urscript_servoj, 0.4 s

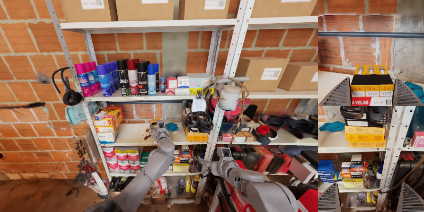R joints -96 -1 5 -136 2 -60 2, 360 -275 66, 77 -4 -64, -4 -100 1, 119. L joints 55 -3 35 -78 -16 12 46, 595 42 162, 96 16 -25, 16 -99 0, 85. Base. Camera -106 24 676, 89 0 -46, -1 -100 -2
servoj([-1.6771, -0.0207, 0.0947, -2.3798, 0.0271, -1.0496, 0.0367]) # right
rq_move(3) # right
servoj([0.9669, -0.0547, 0.6139, -1.3625, -0.2789, 0.2061, 0.7957]) # left
rq_move(75) # left
set_base([0.000, 0.000, 0.0000])

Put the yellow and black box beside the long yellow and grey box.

servoj([0.9727, -0.0400, 0.6009, -1.4402, -0.2823, 0.2734, 0.7993]) # left
rq_move(99) # left
